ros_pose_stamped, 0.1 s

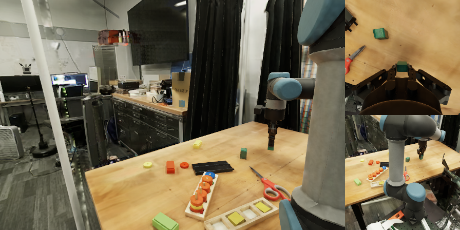R 363 -350 72, -1 0 -100, 30 -95 0, 30. Camera 105 467 393, 73 -64 -24, -66 -75 -3
pose: {position: {x: 0.3629, y: -0.3505, z: 0.0723}, orientation: {x: -0.988, y: -0.152, z: 0.003, w: 0.001}}
gripper: {position: 0.0297}

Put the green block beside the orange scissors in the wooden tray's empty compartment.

pose: {position: {x: 0.3639, y: -0.3512, z: 0.0824}, orientation: {x: -0.988, y: -0.152, z: 0.001, w: -0.002}}
gripper: {position: 0.0000}
